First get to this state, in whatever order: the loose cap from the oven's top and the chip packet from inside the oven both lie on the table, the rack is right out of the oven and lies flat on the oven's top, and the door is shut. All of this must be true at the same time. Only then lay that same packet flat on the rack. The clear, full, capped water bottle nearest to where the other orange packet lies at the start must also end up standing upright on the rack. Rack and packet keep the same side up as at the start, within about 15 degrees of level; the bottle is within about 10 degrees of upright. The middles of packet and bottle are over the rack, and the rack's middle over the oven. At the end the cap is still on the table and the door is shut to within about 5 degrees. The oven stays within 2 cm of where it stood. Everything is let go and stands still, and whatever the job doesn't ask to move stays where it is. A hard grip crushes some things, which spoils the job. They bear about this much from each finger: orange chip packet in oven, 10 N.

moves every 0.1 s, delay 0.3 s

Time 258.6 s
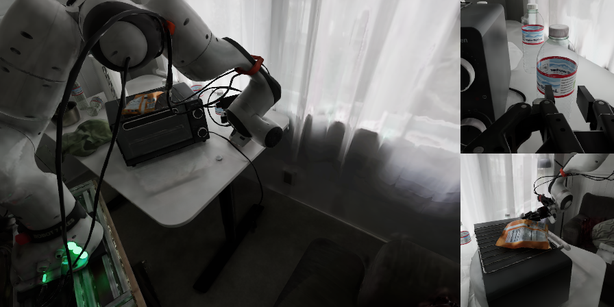C539 R491627467460521589591502541031e447525366

R498505502
R498503502
R499501501
hold
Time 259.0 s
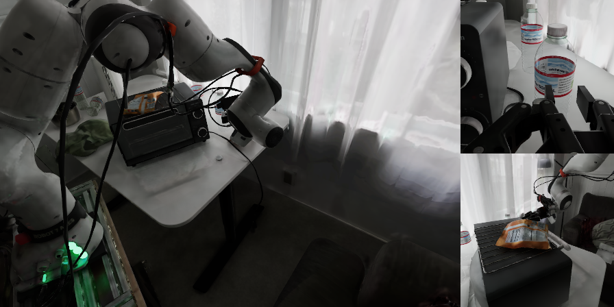C539 R491628468460520589591500541031e448526366

hold
hold
hold
hold
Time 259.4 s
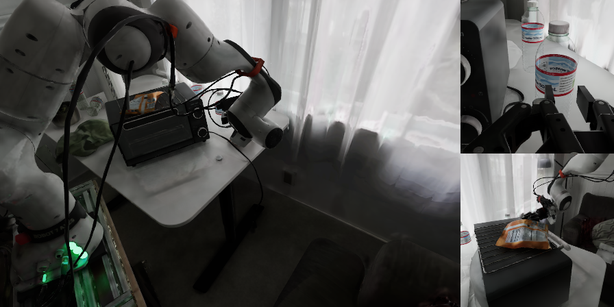C539 R491628468459520589591500542031e448526367

R500500499500500500540
R500500499500500500540
R500500499500500500540
R500500499500500500540
R500500499500500500536
R500500499500500500527
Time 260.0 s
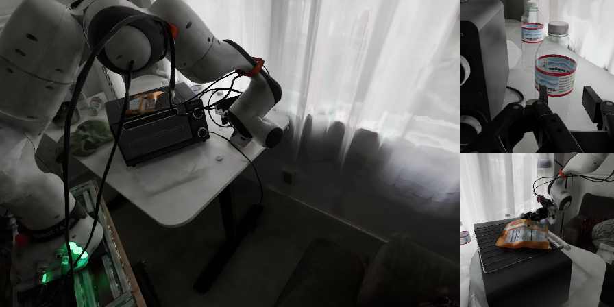C539 R491628468459520589591500542052e448526367

R500500499500500500518
R500500499500500500509
hold
hold
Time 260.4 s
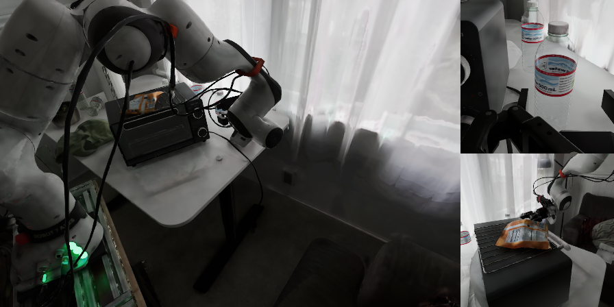C539 R491628468459520589591500542088e448526367

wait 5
R493503512
R487507525
R481511537
R482513538
R484513537
R489511533
